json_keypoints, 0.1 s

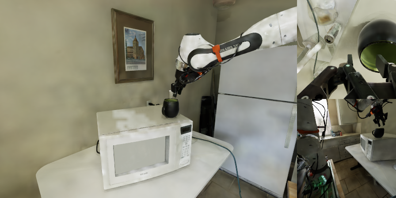R 683 -27 452, 33 -24 -91, 7 97 -23, 44. Camera 221 721 624, 67 -71 -23, -73 -68 -1
{"arm": {"points": [642.7, 1.1, 561.8, 680.4, -58.7, 459.6, 685.2, 3.9, 445.1]}}

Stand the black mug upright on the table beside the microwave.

{"arm": {"points": [654.1, -7.7, 525.0, 693.6, -67.3, 423.4, 698.5, -5.0, 409.0]}}
